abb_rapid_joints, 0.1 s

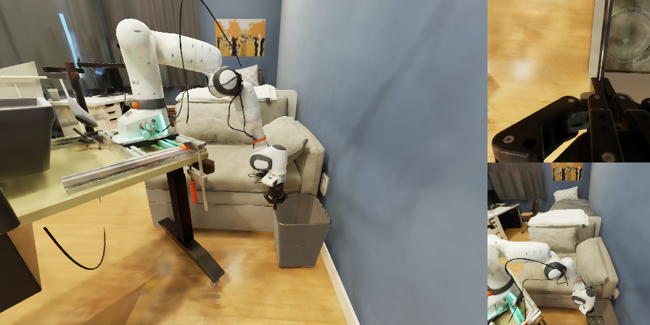R joints -29 100 -9 -67 34 165 76, 416 -360 350, 0 -1 -100, 69 -72 1, 5. Camera -335 -829 991, 67 63 -40, 68 -73 0
MoveAbsJ [-29.3,100.4,-8.5,-66.7,34.5,165.3,75.7], vmax, fine, tool0;
g_MoveTo 4.6;

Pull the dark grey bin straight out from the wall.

MoveAbsJ [-29.4,100.2,-8.4,-67.2,34.5,165.1,75.5], vmax, fine, tool0;
g_MoveTo 0.0;
